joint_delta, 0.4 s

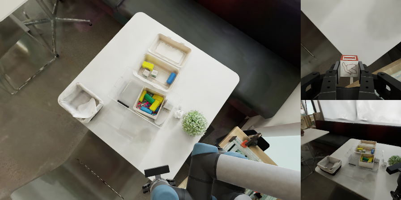R joints -143 -111 148 -128 -88 65, 129 272 116, 0 4 -100, -48 -88 -3, 28. Camera 274 197 945, 19 -16 -97, -64 -77 0

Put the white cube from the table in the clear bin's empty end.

R266496405602548102472
